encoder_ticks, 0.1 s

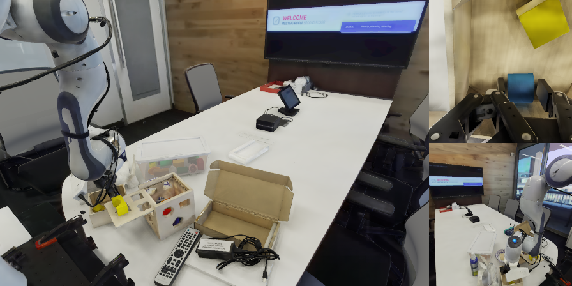R joints 23 50 3 -122 -88 167 130, 402 248 19, 18 -10 -98, 33 94 -4, 43. Camera 75 -490 636, 69 56 -45, 62 -78 -2
2313,2621,2085,657,1047,3947,3528,43

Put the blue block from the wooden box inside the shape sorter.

2314,2621,2083,657,1042,3947,3534,38
